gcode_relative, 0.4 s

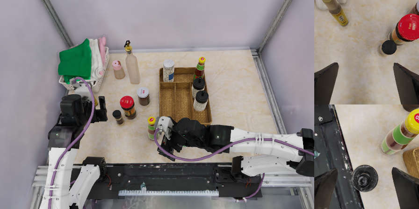R 93 18 178, 23 78 -58, 96 -28 0, 85. L 217 305 230, 82 1 -58, 0 -100 -1, 88. Camera -175 13 952, 50 4 -87, 1 -100 -4

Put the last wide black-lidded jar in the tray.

T1 G91 G1 X-1.6 Y0.2 Z-57.4 A-0.3 B0.0 C0.0 S86.0
